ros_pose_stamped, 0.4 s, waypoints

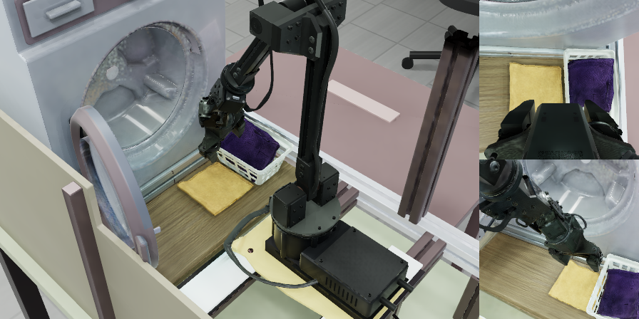R 235 -65 121, 32 -30 -90, -1 -95 31, 56. Camera -330 465 805, 51 -52 -68, -71 -70 0
pose: {position: {x: 0.2352, y: -0.0649, z: 0.1208}, orientation: {x: 0.974, y: 0.021, z: 0.161, w: 0.158}}
gripper: {position: 0.0560}

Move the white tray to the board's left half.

pose: {position: {x: 0.2273, y: -0.0744, z: 0.1210}, orientation: {x: 0.976, y: -0.074, z: 0.156, w: 0.134}}
gripper: {position: 0.0512}
